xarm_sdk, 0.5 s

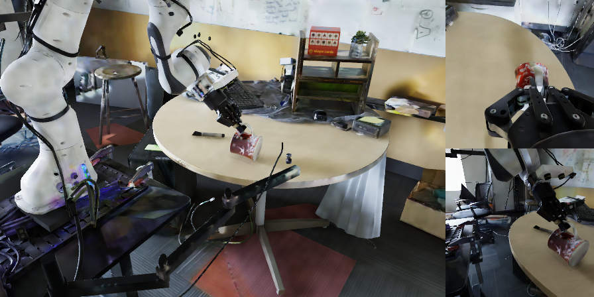R 509 -277 116, 14 -72 -67, -98 -17 -2, 14. Camera -433 -858 656, 71 50 -49, 57 -82 0
arm.set_servo_cartesian([509.2, -276.7, 116.2, -178.2, -47.5, -81.3])
arm.set_gripper_position(137)

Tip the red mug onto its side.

arm.set_servo_cartesian([505.2, -293.8, 119.3, -179.8, -50.1, -81.8])
arm.set_gripper_position(2)
